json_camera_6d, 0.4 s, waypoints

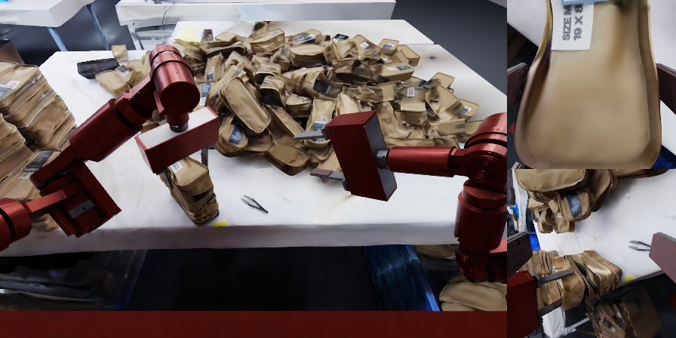R 127 -32 554, -56 -8 82, 45 80 39, 93. L -167 13 613, -12 58 81, 76 -48 45, 94. Base. Head 0 49. Camera 653, 0 -66 -76
{"right": {"position": [0.127, -0.032, 0.554], "rotation": [0.691, -0.593, 0.412, 0.453, 0.801, 0.392], "gripper": 0.093}, "left": {"position": [-0.167, 0.013, 0.613], "rotation": [-0.643, -0.663, 0.383, 0.757, -0.476, 0.448], "gripper": 0.094}, "base": [0.000, 0.000, 0.000], "head": [0.000, 0.850]}

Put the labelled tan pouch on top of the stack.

{"right": {"position": [0.126, -0.032, 0.554], "rotation": [0.692, -0.593, 0.413, 0.453, 0.801, 0.392], "gripper": 0.094}, "left": {"position": [-0.163, -0.016, 0.576], "rotation": [-0.644, -0.664, 0.379, 0.756, -0.480, 0.445], "gripper": 0.094}, "base": [0.000, 0.000, 0.000], "head": [0.000, 0.850]}
